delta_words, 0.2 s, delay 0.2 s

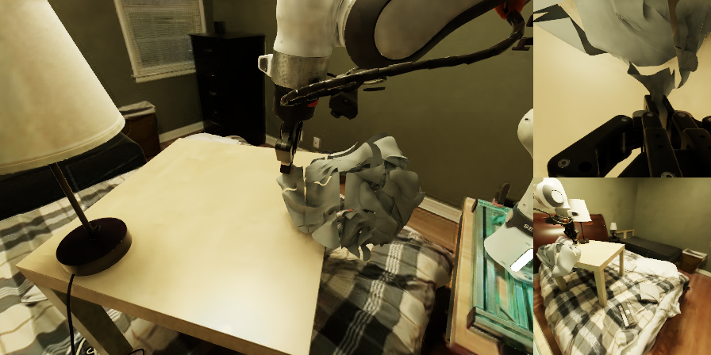R 30 281 445, -10 99 4, -29 1 -96, 9. Camera 818, -2 57 82, 100 4 0

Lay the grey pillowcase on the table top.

R left 81 down 12 away 15 cw 1 tipleft 2 close 9
